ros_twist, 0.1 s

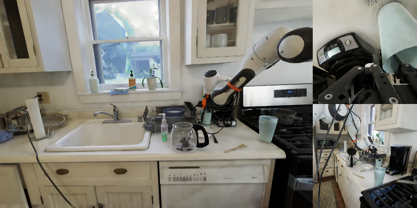R 779 -176 127, 33 -45 -83, 88 47 10, 26. Camera 49 677 453, 85 -47 -23, -49 -87 -4

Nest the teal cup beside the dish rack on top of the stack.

twist: {linear: {x: 0.000, y: 0.000, z: 0.000}, angular: {x: 0.00, y: 0.00, z: 0.00}}
gripper: {position: 0.026}
